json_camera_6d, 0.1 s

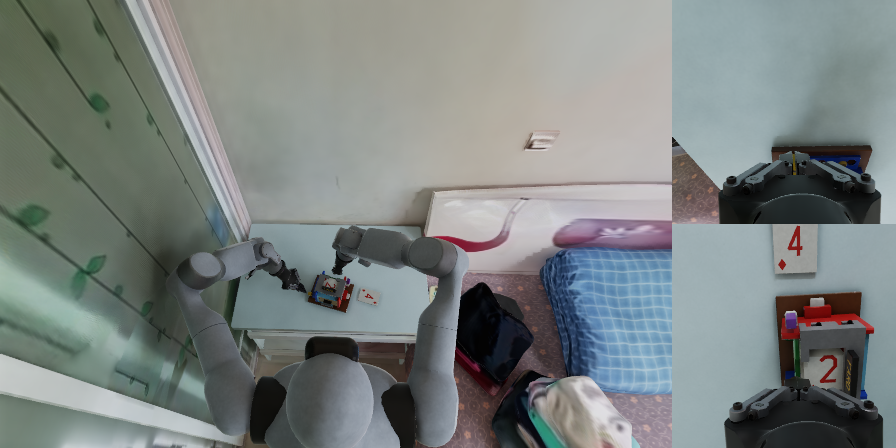R -6 196 1420, -22 49 85, -32 78 -53, 0. L -127 277 1463, 53 60 60, 29 -79 54, 4. Camera 1396, -2 -56 -83
{"right": {"position": [-0.006, 0.196, 1.420], "rotation": [0.923, 0.385, 0.014, -0.319, 0.784, -0.533], "gripper": 0.000}, "left": {"position": [-0.127, 0.277, 1.463], "rotation": [-0.797, 0.112, 0.594, 0.292, -0.789, 0.541], "gripper": 0.004}}

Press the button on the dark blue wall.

{"right": {"position": [-0.005, 0.198, 1.427], "rotation": [0.928, 0.372, 0.023, -0.303, 0.788, -0.536], "gripper": 0.000}, "left": {"position": [-0.127, 0.276, 1.463], "rotation": [-0.797, 0.111, 0.594, 0.293, -0.789, 0.540], "gripper": 0.003}}
